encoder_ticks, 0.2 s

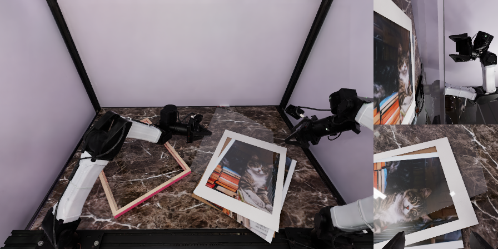R joints -11 78 65 -57 -34 -56, 306 -380 183, 42 48 -77, 74 -67 -1, 70. L joints -37 140 93 40 66 -85, 368 -73 134, -22 -97 -4, 1 -5 100, 2. Camera -177 16 671, 75 1 -66, 0 -100 -1
1927,2931,2788,1398,1656,1409,70,1625,3641,3110,2506,2795,1084,2

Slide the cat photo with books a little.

1927,2931,2788,1398,1656,1409,70,1624,3646,3112,2499,2790,1091,0
